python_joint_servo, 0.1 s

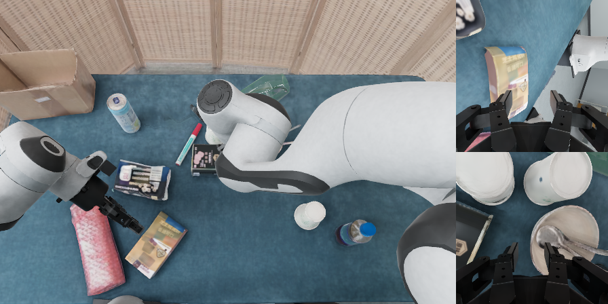R joints -11 22 39 -130 -46 138 -11, 474 -34 74, 12 -23 -97, 47 -84 26, 35. L joints 3 2 19 -154 -29 106 31, 236 233 108, -43 -67 -60, -32 -51 80, 50. Camera 148 10 848, 37 0 -93, 5 -100 1
right.servo_j([-0.198, 0.382, 0.684, -2.274, -0.801, 2.407, -0.186])
right.gripper.move(0.035)
left.servo_j([0.047, 0.035, 0.332, -2.692, -0.509, 1.857, 0.547])
left.gripper.move(0.050)

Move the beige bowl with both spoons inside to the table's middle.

right.servo_j([-0.188, 0.403, 0.668, -2.269, -0.829, 2.418, -0.166])
